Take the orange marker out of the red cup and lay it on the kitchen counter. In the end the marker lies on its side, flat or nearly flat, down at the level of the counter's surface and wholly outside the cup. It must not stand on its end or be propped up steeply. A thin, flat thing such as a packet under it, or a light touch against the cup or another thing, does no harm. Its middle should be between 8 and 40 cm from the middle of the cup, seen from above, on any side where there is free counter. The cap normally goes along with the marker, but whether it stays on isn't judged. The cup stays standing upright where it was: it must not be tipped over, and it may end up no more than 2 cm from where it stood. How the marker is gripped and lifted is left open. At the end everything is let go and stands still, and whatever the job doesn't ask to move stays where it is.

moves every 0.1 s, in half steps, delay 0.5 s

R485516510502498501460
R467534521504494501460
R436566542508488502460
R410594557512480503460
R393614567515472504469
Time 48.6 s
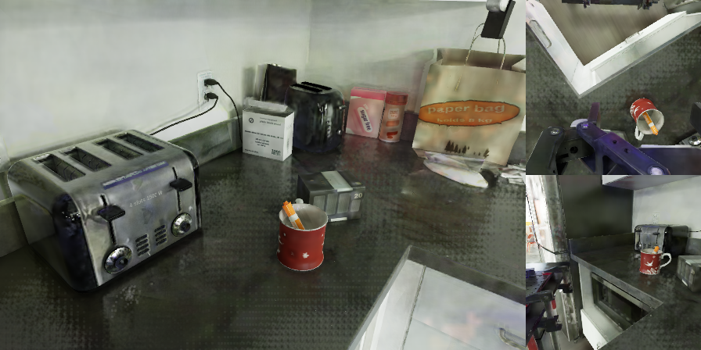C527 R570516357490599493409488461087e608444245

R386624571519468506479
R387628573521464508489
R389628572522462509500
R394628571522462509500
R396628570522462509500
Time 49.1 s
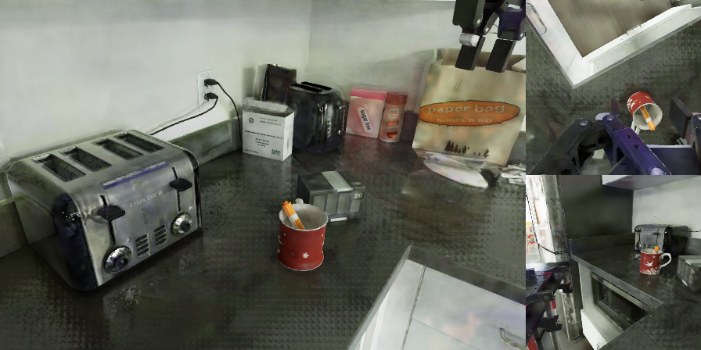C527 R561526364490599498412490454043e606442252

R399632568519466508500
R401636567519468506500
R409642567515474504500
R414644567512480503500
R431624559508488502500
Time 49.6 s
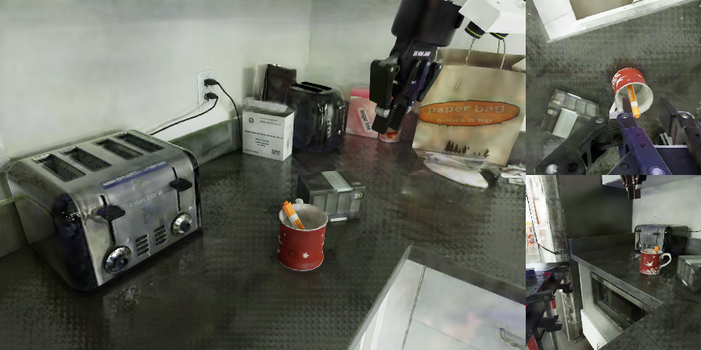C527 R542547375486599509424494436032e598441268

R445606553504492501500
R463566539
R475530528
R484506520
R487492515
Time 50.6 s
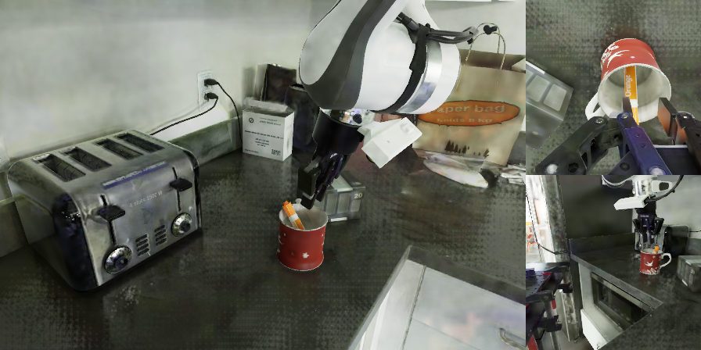C527 R522584389482597515437500422032e576450298

hold
hold
R498518506
R495536511
R491556516
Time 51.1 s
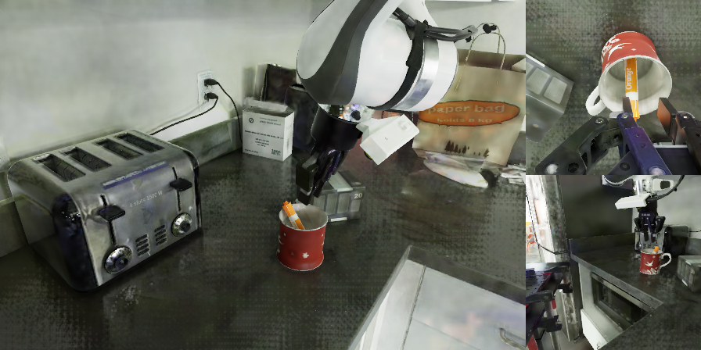C527 R521583390480597516437500422032e576450299

R488570519500498500500
R488572521
R488568521
R488560519
R489552518
R489542516
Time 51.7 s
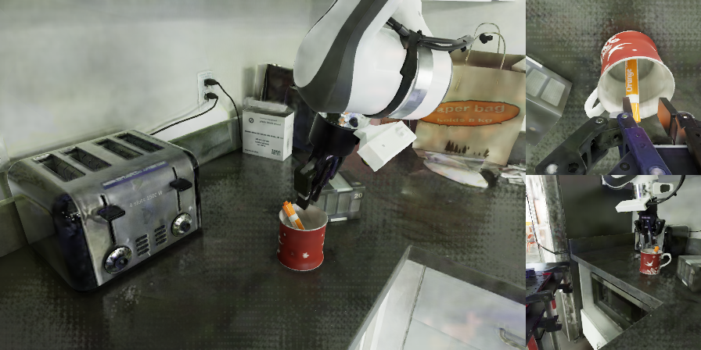C527 R520588390480597516438500422032e574453302

R492534514
R495522511
R495512509
R498506506
R499502504
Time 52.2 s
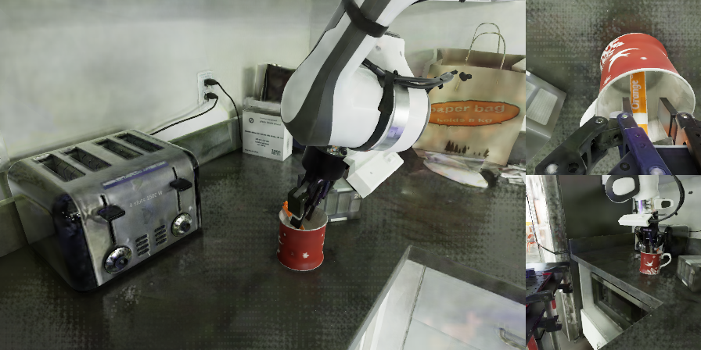C527 R518599392480597516438500421032e570458309

hold
hold
hold
hold
hold
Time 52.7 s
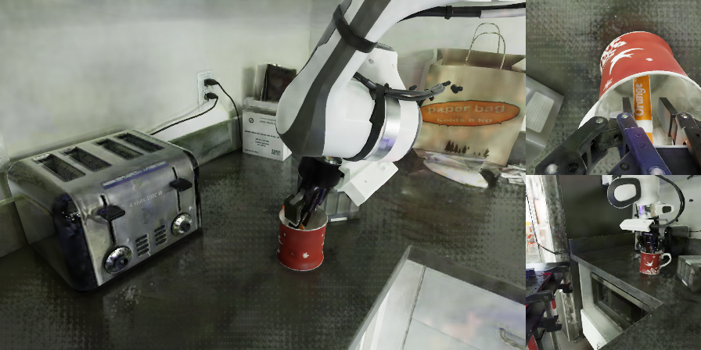C527 R517601393480597516438500421032e569461311

hold
hold
hold
hold
R500500500500500500467
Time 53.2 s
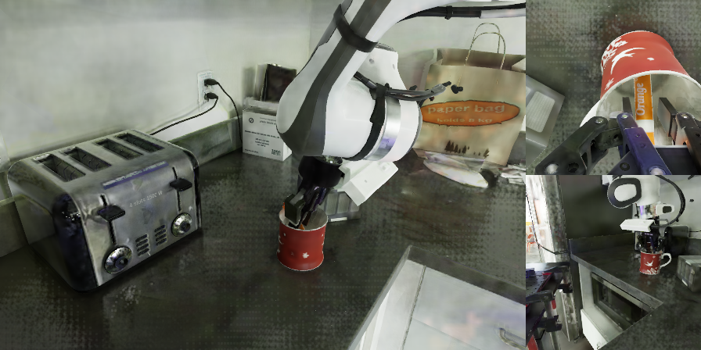C527 R518602394480597516438500421032e569461311

R500500500500500500467
R500500500500500500470
R500500500500500500480
R497480503500500500483
R492460506500500500483
R490424505503498503483
R491392502507496506490
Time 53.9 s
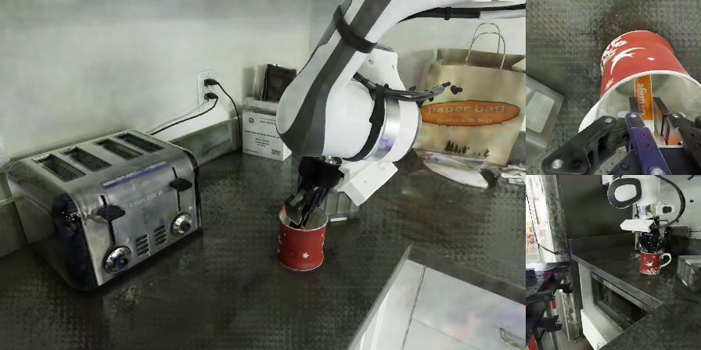C527 R517602394480597516438500421018e569461311

R495370476508488500490
R496360449508478494490
R505396439504480493490
R514434444500488492490
R522470454496496493490
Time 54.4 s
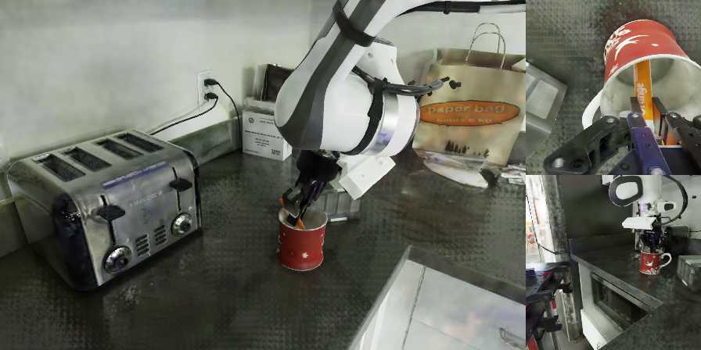C527 R515596397478596519438501421016e570459309

R526492468496498493490
R522500475495500494490
R519498478495500494490
R514494481
R508490486
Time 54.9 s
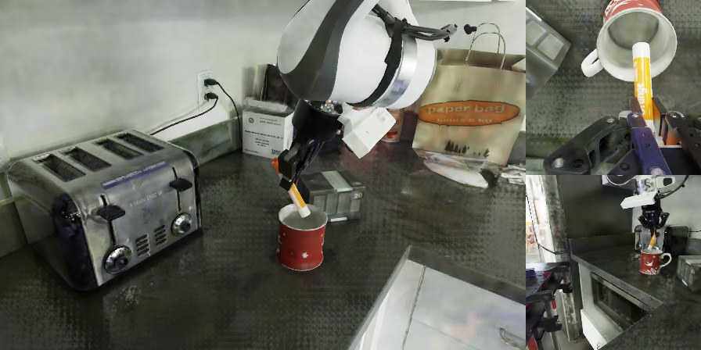C527 R512578394475594522446506416016e574451300

R503490490
R500494494
hold
hold
R499504504
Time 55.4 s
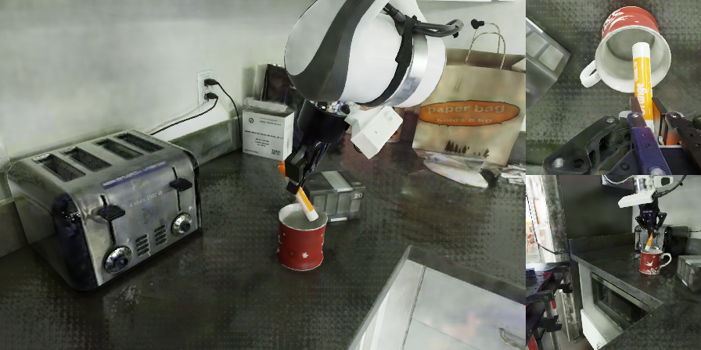C527 R515579391478595520447505415016e575450298

R499504504
R498504506
R498504506
R498504506
R498504506
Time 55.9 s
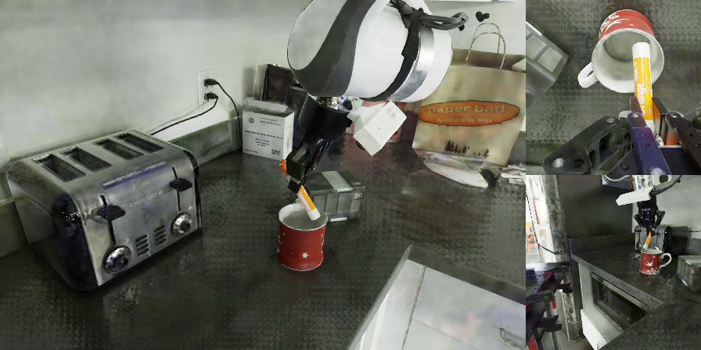C527 R515578390478595520447505416016e576449296

R498504506
R496498486500494492490
R493490467499486483490
R487498436497474468490
R482502411494466457490
R481516403494460448490
R482526405495456444490
R484542418494456442490
R487554432492456441490
R487568446490458441490
R484578454487460438490
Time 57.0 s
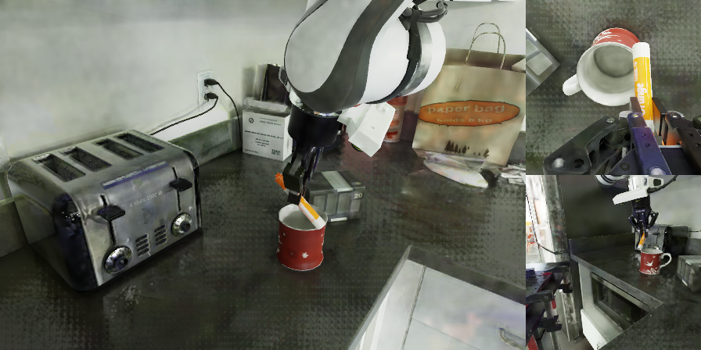C527 R514580381493598516461512409016e574449294

R481590459483462437490
R476600460481462438490
R474606469480466448490
R476608476481472457490
R480592490487480473490
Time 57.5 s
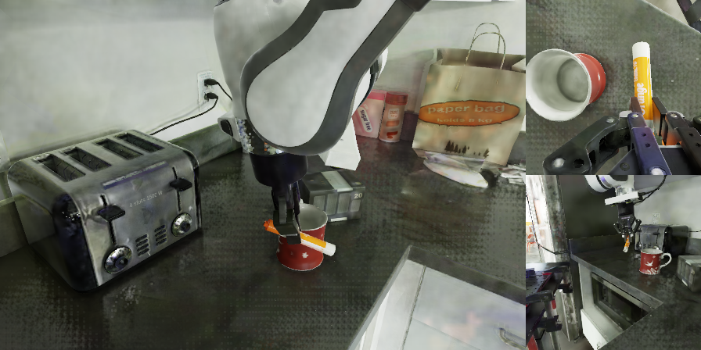C527 R514588364526596513494516401016e566452293

R482574497490488485490
R485550502492492491490
R487532502495494496490
R485516500494496498490
R488508499496496499490
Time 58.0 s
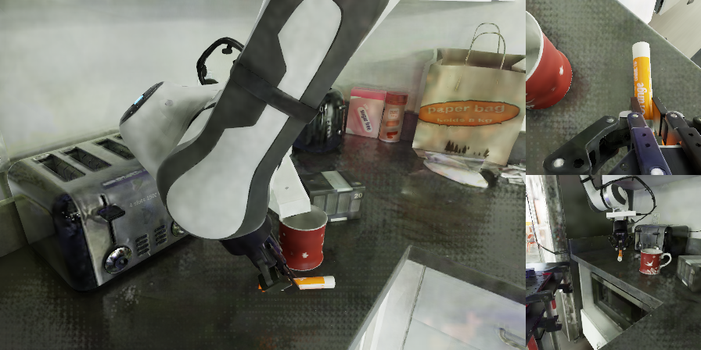C527 R513607356556582513518504402016e547466298

R488504497496496501490
R491502495496496501490
R492502493494496500490
R492502493494496500490
R492502493
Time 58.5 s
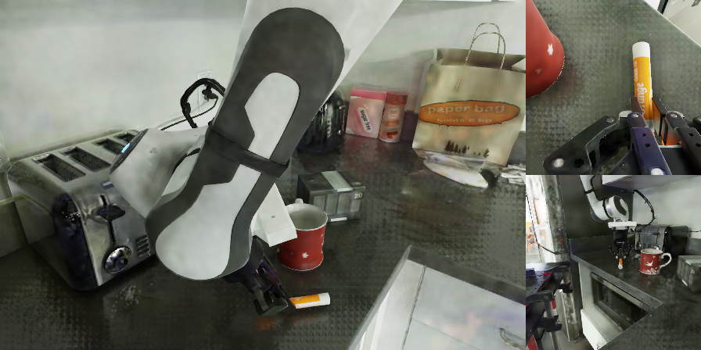C527 R512614356558580513519502402016e542473301

R493502494
R495504494
R499504498
hold
hold
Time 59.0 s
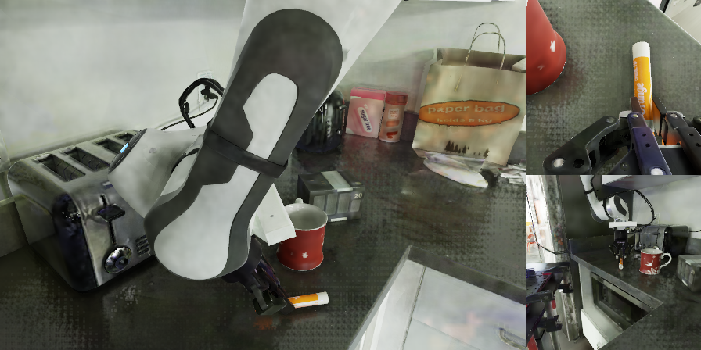C527 R511614357558580514521502402016e542473301

hold
R499500496
R497498495
R499498496
hold
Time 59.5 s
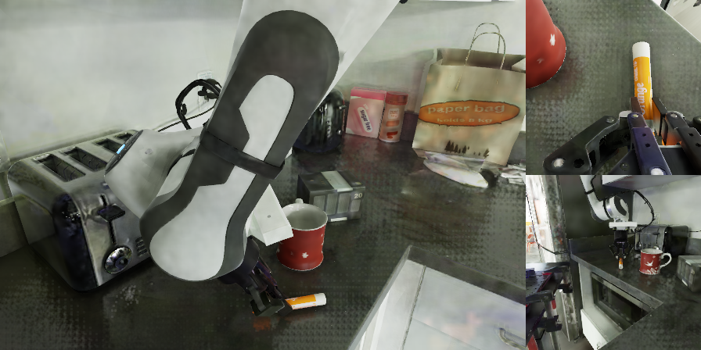C527 R511614356558581513522500402016e541474301

hold
hold
R500498500502500501540
R500498500502500501540
R500498500502500501540
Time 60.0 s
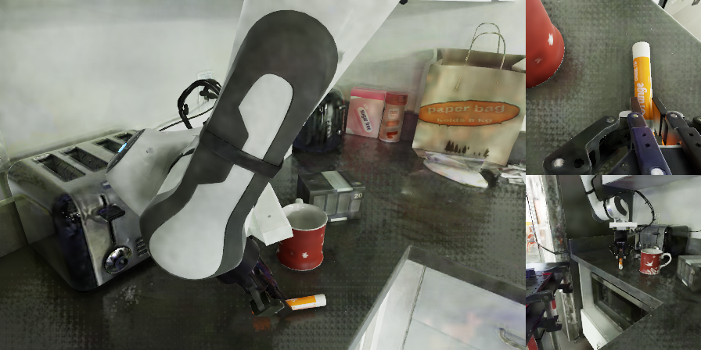C527 R511615356558581512521500402016e542474302

R500498500502500501540
R500480500502500501540
R500462500502500501540
R500430500502500501532
R502400499500500500523
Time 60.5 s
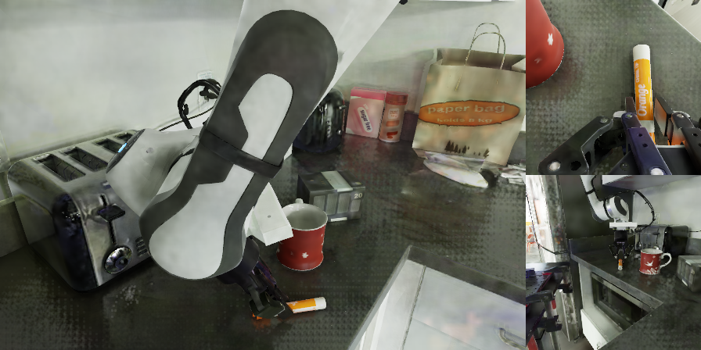C527 R511615356558581512521500402035e542474302

R504388495500500500513
R505384491
R508418488
R511454484
R513484485
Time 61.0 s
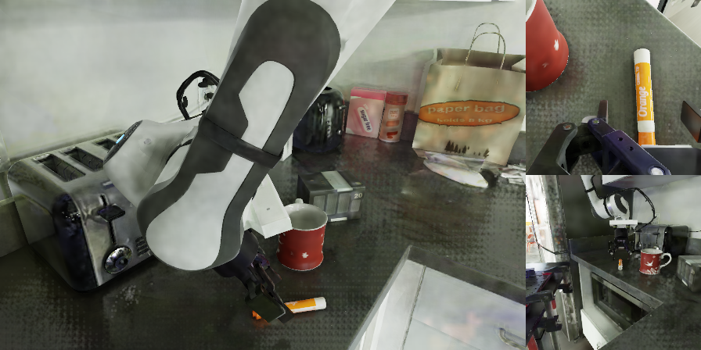C527 R510609357558581513521500402083e544471300

R512500487
R512504489
R507502490
R504500493
R501498496
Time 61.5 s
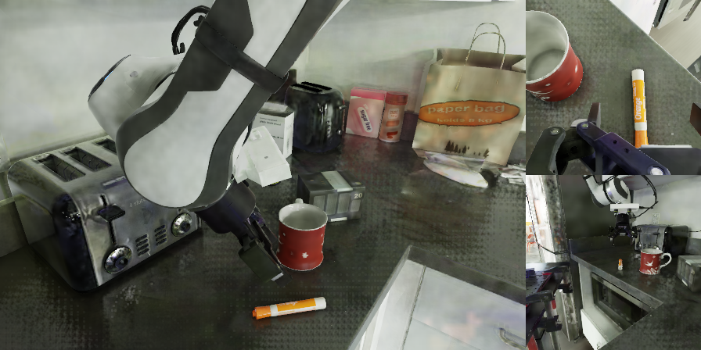C527 R509594357557581513520501402087e548464297

R501496498
R500496500
hold
hold
R497502503
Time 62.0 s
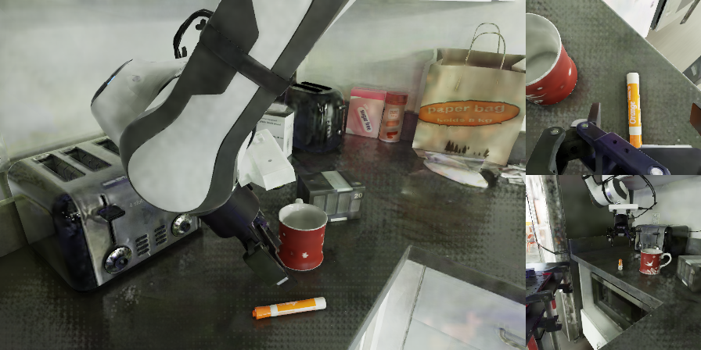C527 R511595356558580512520500402087e549464297

R497504503
R497504503
R499504502
hold
hold
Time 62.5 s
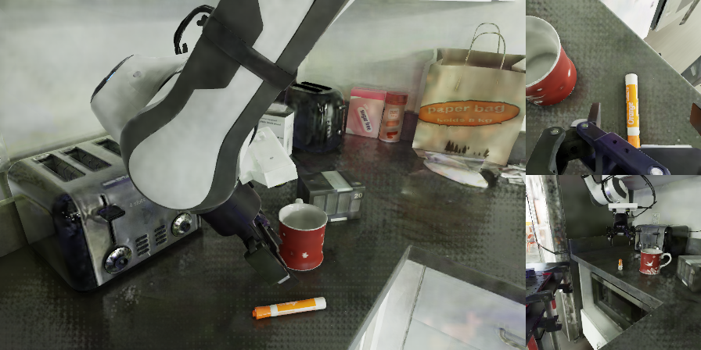C527 R511594355558580512521500402087e550463296

hold
hold
hold
hold
hold
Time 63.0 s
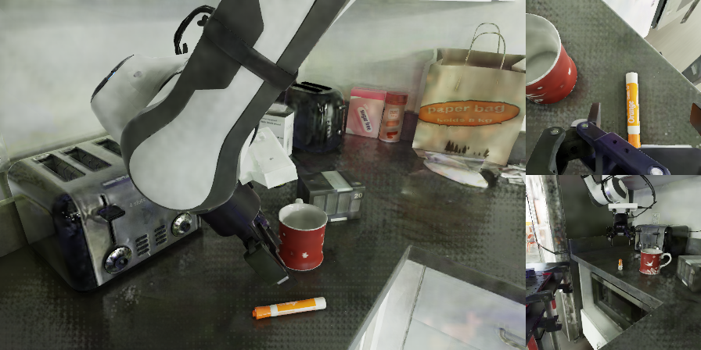C527 R511594355558581513521500402087e550463296

hold
hold
hold
hold
hold
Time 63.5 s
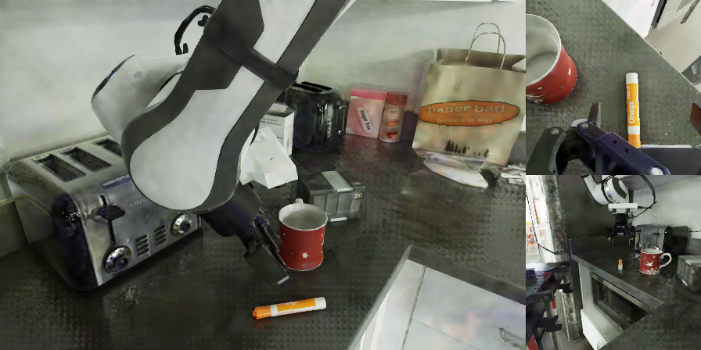C527 R511594356558581513521500402087e550463296

hold
hold
hold
hold
hold
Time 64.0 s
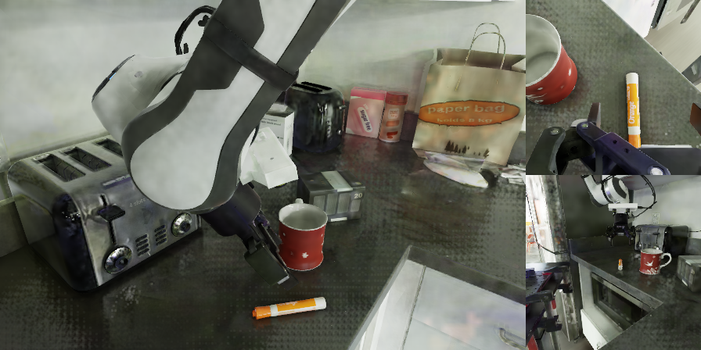C527 R511594356558581513521500402087e550463296

done
